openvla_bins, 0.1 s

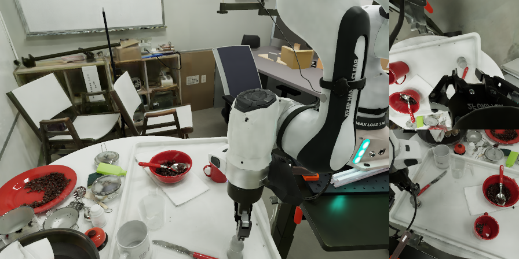R 109 238 573, 1 86 50, -9 50 -86, 55. Camera 626, 0 -86 -51

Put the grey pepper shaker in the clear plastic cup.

127 133 131 128 128 128 164
